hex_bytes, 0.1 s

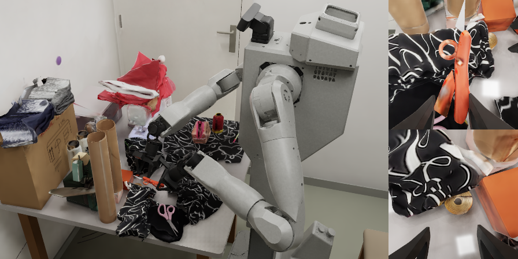R -223 1259 1491, -30 83 -48, -85 -1 52, 51. L -138 1183 1332, -66 72 19, 28 0 96, 34. Camera 1323, 0 56 83, 100 0 0

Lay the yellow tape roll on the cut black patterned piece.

7B882488E8157F07D76C3800800800800800800FFF
